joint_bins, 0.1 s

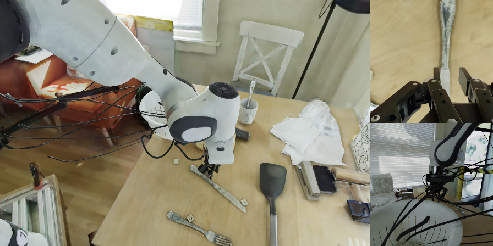R joints 17 31 -22 -117 18 144 58, 592 -53 74, 0 -1 -100, 96 27 0, 30. Camera 328 -348 688, 35 63 -70, 87 -50 -2

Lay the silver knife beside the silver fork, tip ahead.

126 132 130 129 130 131 127 88
